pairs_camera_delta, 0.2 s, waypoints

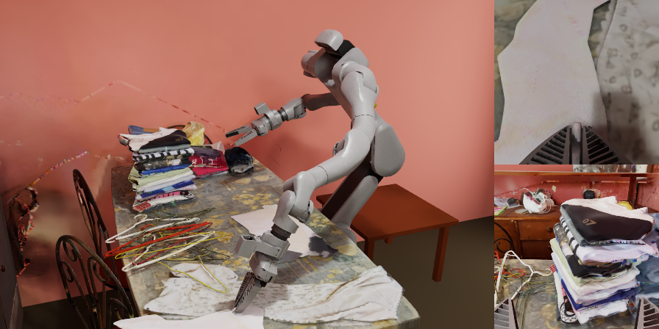R -67 -112 2140, -88 44 -17, -34 -33 88, 119. L -24 410 1375, -47 88 10, -26 -25 93, 9. Camera 888, 0 -94 -34

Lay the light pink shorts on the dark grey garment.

R: position x=+0 y=+0 z=+0 grip=-41 | L: position x=+0 y=-2 z=-1 rotation rx=+0.1 ry=-0.2 rz=+0.0 grip=-9
